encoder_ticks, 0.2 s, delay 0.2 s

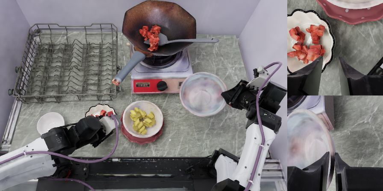R joints -30 47 46 -39 -37 2, 245 -327 213, 84 22 -49, -1 -91 -42, 9. L joints -58 36 22 -32 -11 5, 137 150 79, 53 -48 -70, -79 -57 -20, 29. Camera -179 23 956, 48 -4 -87, -1 -100 4
1705,2580,2576,1606,1628,2076,9,1390,2461,2304,1686,1925,2106,29

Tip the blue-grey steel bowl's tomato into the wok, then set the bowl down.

1608,2621,2452,1607,1555,2015,0,1390,2461,2304,1686,1925,2106,29
